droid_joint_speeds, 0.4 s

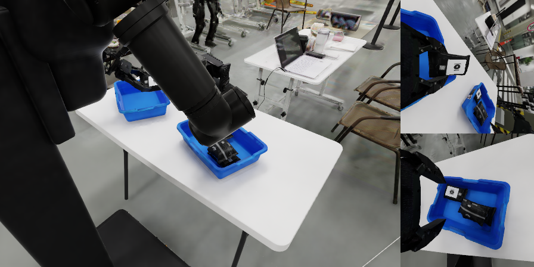R joints -27 -31 54 -113 -130 -63 -75, 396 -129 143, 21 12 -97, -98 10 -20, 103. L joints 13 50 -8 -109 14 18 -24, 412 254 152, 62 -48 -62, -71 -67 -20, 65. Camera -241 -591 697, 60 50 -63, 64 -77 1

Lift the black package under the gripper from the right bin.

[0.37, -0.06, -0.55, 0.06, -0.34, -0.23, 0.06, 0.00, -0.14, 0.05, 0.25, 0.34, 0.33, 0.33, -0.16, 0.54]
